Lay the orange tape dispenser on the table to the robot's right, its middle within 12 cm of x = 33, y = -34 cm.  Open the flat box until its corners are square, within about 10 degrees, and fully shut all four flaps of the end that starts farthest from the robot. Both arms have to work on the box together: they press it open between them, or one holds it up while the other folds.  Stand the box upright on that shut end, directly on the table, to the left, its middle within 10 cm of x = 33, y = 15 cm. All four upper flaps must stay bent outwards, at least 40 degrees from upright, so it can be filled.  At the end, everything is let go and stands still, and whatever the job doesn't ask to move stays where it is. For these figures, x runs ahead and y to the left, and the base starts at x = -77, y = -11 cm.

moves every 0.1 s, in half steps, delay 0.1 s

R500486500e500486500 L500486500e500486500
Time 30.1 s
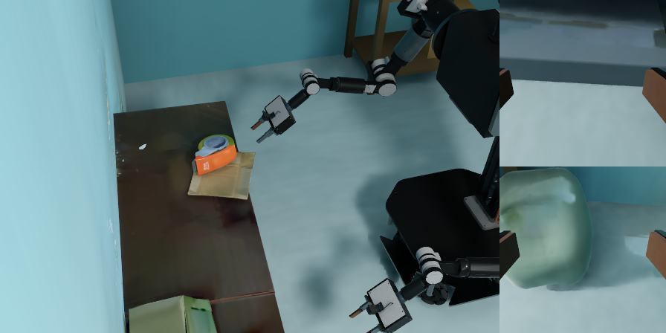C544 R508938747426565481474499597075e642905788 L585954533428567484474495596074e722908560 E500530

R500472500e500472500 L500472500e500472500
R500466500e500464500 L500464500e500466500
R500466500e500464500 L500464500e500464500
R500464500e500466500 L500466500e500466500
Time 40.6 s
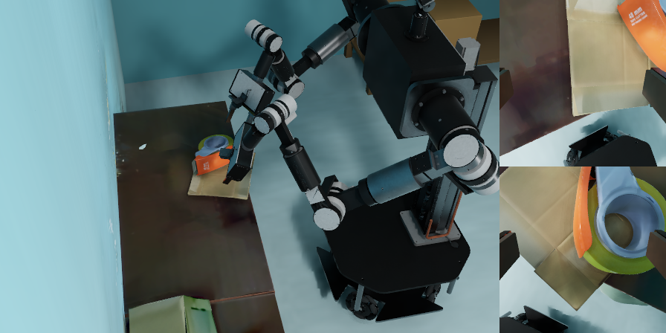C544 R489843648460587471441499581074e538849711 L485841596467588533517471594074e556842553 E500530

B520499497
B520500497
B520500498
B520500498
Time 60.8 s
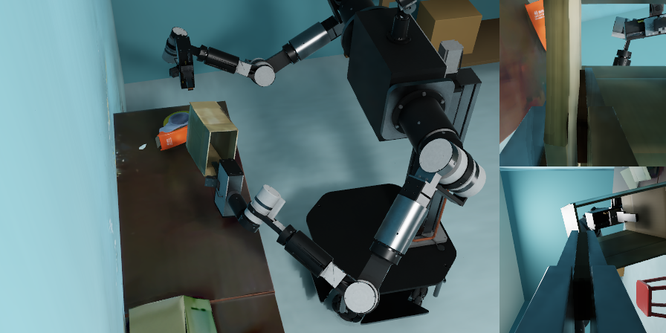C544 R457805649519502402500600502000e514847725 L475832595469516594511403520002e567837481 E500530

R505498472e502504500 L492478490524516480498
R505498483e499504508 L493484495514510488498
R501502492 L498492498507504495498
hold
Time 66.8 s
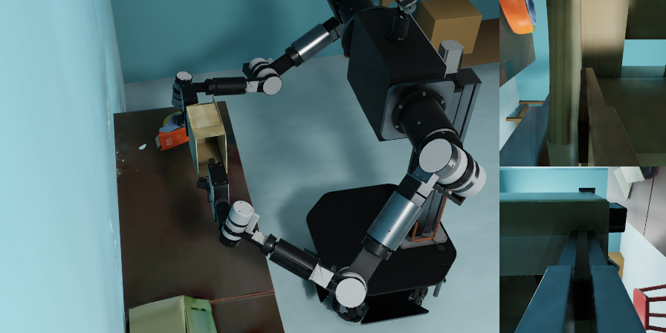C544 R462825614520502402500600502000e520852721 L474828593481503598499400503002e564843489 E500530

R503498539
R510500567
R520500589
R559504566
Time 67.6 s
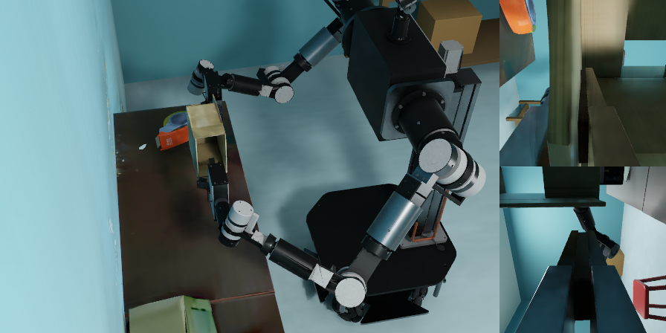C544 R479825631519501402500600501000e532868730 L474828593481503598499400503002e563843489 E500530

R467500459
R452498465
R449498470
R465496469
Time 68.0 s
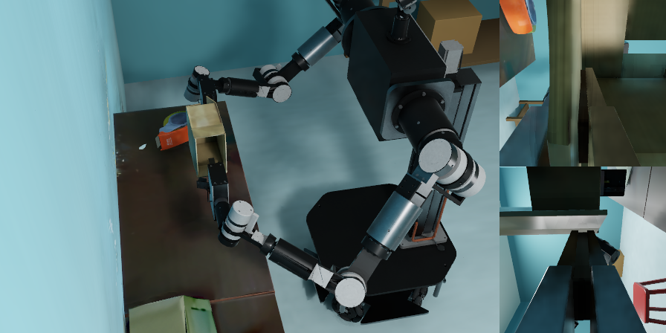C544 R474826622520502402500600502000e529864726 L474828593481503598499400503002e563843489 E500530

R482496466
R493498474e486486499
R499498484e491494506
R493494507
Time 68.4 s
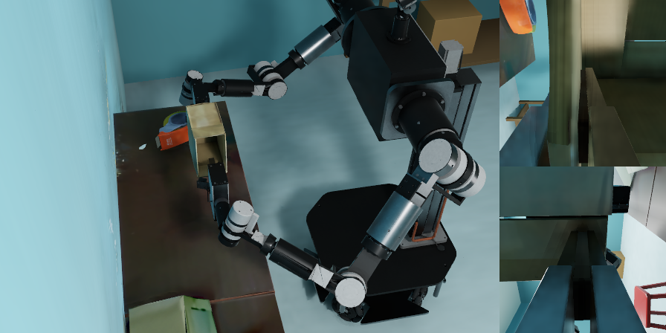C544 R470825616519501402500600501000e524859724 L474828593481503598499400503002e563843489 E500530

R485484526
R470470549
R459458570
R453454577
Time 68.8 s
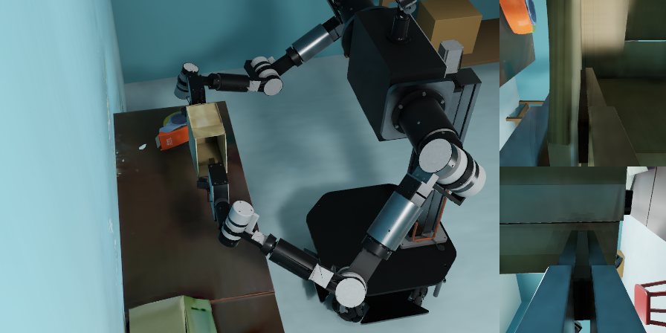C544 R467821622520502402500600502000e521857727 L474828593481503598499400503002e563843489 E500530

R453454577
R465466555
R477478534
R489490516
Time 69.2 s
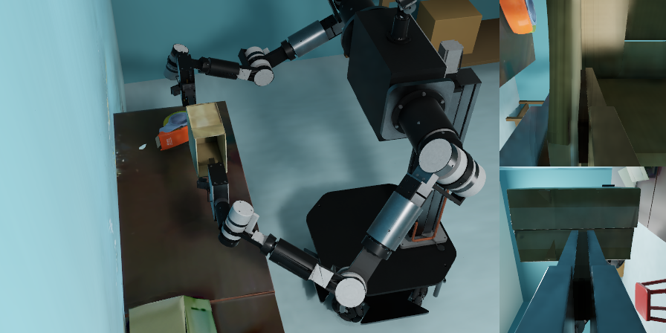C544 R458812638520502402500600502000e513852735 L474828593481503598499400503002e563843489 E500530

R497496504
hold
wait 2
R502500498504502501500 L501506496490502500498
R505500497506504499500 L502510490480506500498
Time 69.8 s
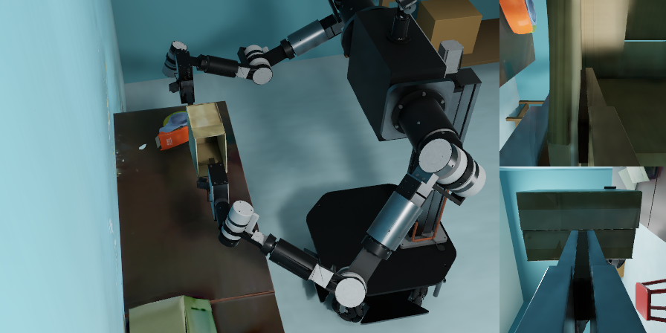C544 R457811639519502402500600502000e512851736 L474828593482505598499400505002e563841489 E500530

R509500496508508499500 L506516479465508502498
R512500492512510500500 L507522471453510501498
R514500490514510501500 L508522469449510503498
R514500490514510501500 L506522469449510503498
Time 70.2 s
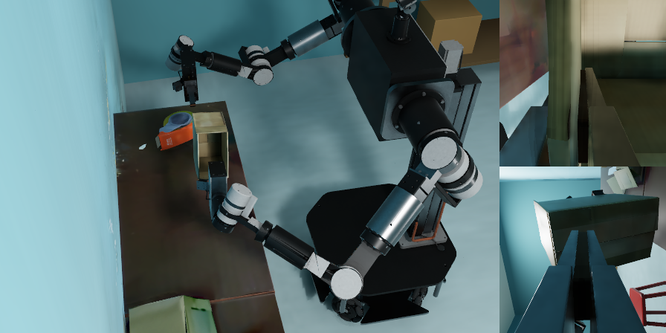C544 R459811637513510401500599510000e513852736 L476833588489533594501406534002e558827485 E500530

R515502486514510501500 L508520469449512503498e467436514
R517502485514510501500e509504485 L507520471449512503498e465454526
R526506472514512499500e515506474 L507520473451512503498
R532510459514514499500 L505520471451510503498
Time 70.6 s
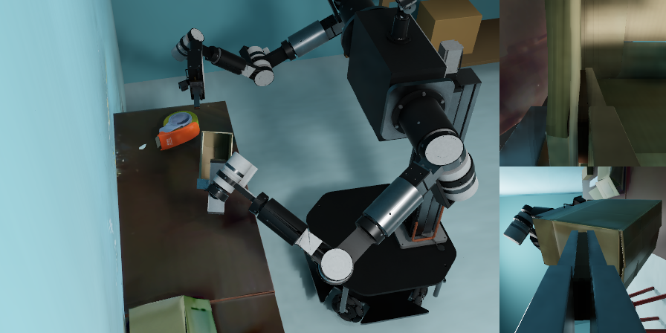C544 R463812634505521402502598522000e514853735 L478839581496568573507427568002e551812487 E500530

R541518443518514499500 L505520471451510503498e463472544
R548522430520516500500 L507520473451512501498e463492554
R556526419522516500500 L506520477453512501498
R562530410522516500500 L507520473453510503498
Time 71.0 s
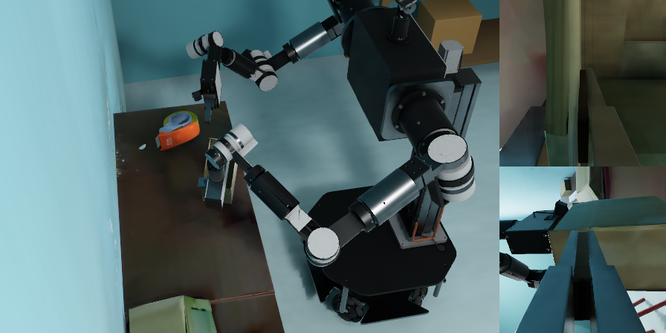C544 R472816620493536407507593535000e517853727 L480844574500591542515459590002e543805496 E500530

R562528408522516500500 L507520473453510503498e469498555
R562528408522516500500 L507518473453512501498e470516566
R547520431516512501500 L506516487467508500498
R531512455510506500500 L504510491477506502498
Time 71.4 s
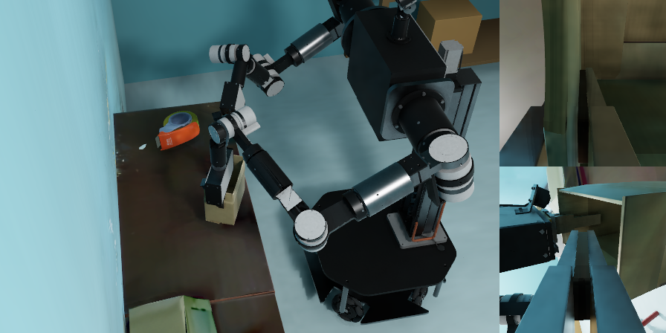C544 R484823601481551416513586549000e521849714 L481849568501600507523493597002e537802507 E500530

R514506478 L501504494489502502498e494518521
R505500495 Le497524514
hold
hold
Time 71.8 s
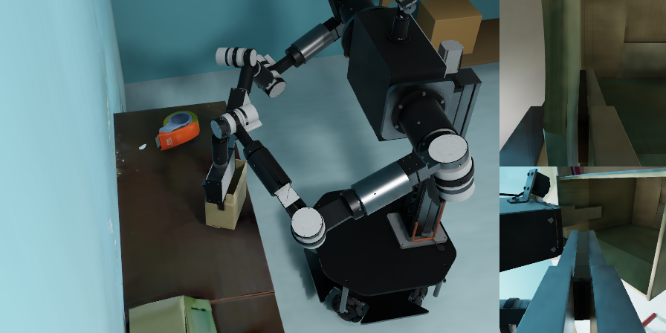C544 R487824597480554418514584552000e522847710 L482850567500600500525500597002e536804510 E500530

hold
B504503500
B508506500
B512508500
B515511501
B516512500
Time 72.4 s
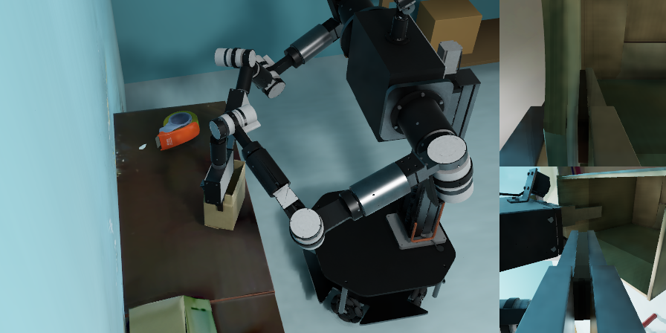C544 R486824596480554418514584552000e521847709 L480850565500600500525500597002e534804509 E500530

B516512500
B516512500
B516512500
B516512500
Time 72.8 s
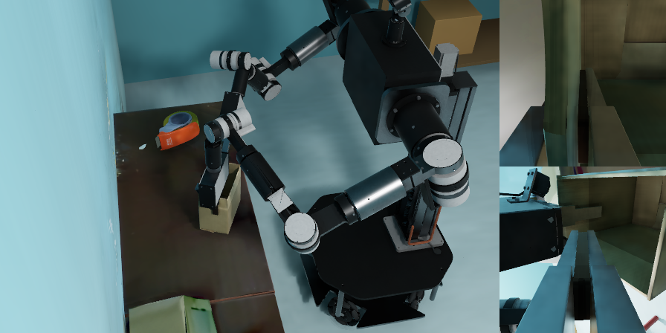C544 R482824592480554418514584552000e518847706 L477850562500600500525500597002e531804505 E500530

B516512500
B516512500
B516512500
B516512501
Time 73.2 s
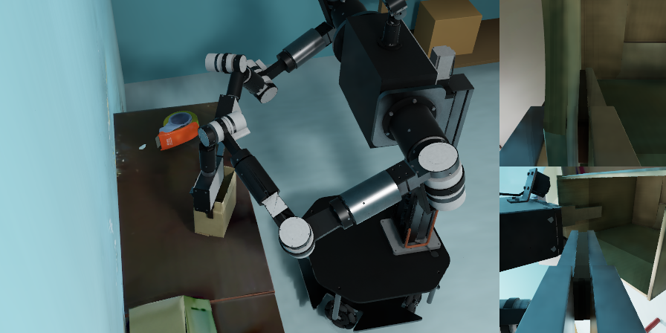C544 R479824589480554418514584552000e514847702 L473850559500600500525500597002e528804502 E500530

B516512500
B516512500
B517513500
B517513500
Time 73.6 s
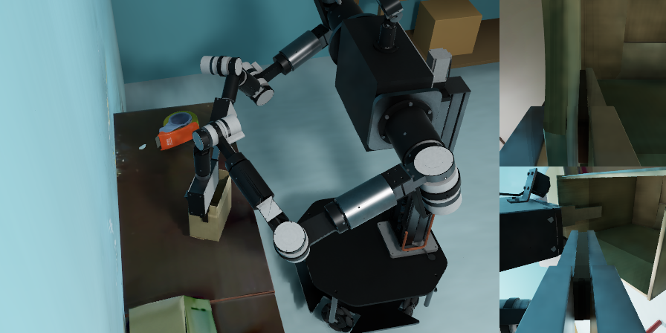C544 R475824585480554418514584552000e511847699 L470850555500600500525500597002e524804498 E500530

B517513500
B516512500
B516512501
B516512500
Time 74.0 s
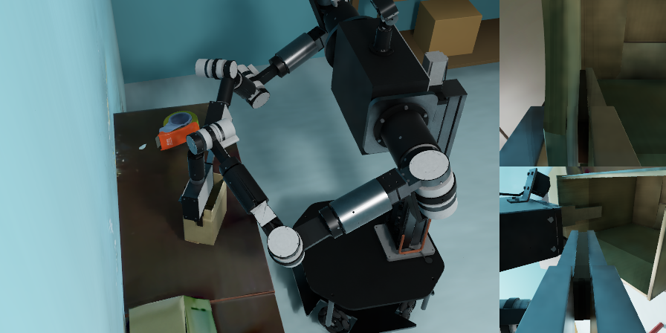C544 R472824581480554418514584552000e507847695 L466850551500600500525500597002e521804495 E500530

B512509500
B508507500
B505504500
hold
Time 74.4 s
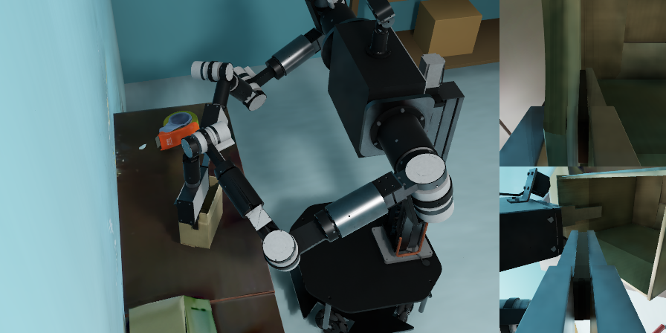C544 R469824579480554418514584552000e505847692 L464850549500600500525500597002e518804492 E500530

hold
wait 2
R499508496 L500504500
R498516491 L500508500
R497530485 L500514500e498542520
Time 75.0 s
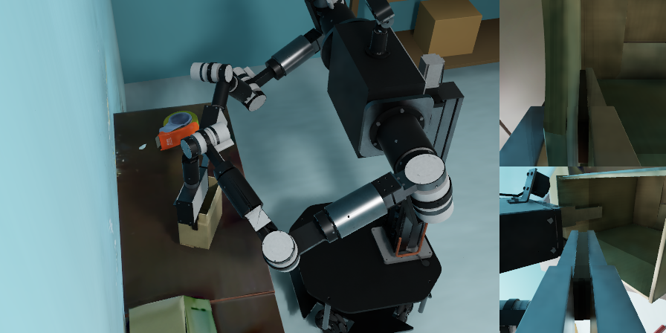C544 R469825578480554418514584552000e505848692 L463850548500600500525500597002e518805492 E500530

R495542481 L500520500e499558526
R496546479500500502500 L501526504
R496548479 L500524500
R495546473 L500520500e501544525
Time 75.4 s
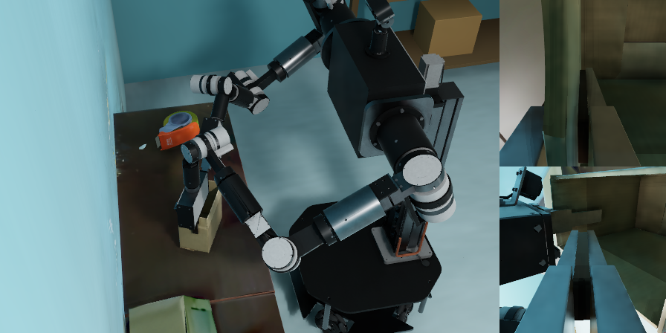C544 R467834573479553418513585551000e508851692 L463855548500600500524500597002e518814495 E500530

R492542466 L502516500e502550531
R489536459e500492492 L501516504
R488532453e496486487 L500510500
R492522466 L500506500e501518518
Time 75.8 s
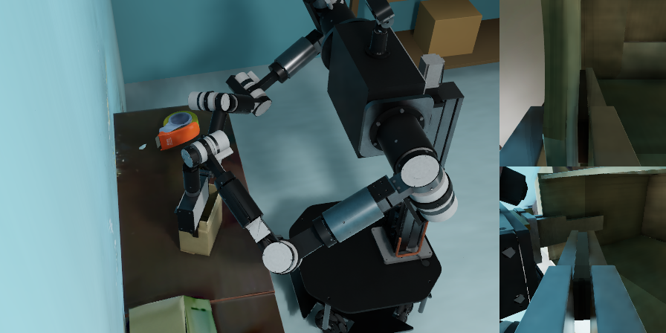C544 R465842565479553418513585551000e509851690 L463858548500600500524500597002e519821498 E500530

R498514477 L500504500e500522520
R498508489 L501504504
hold
hold
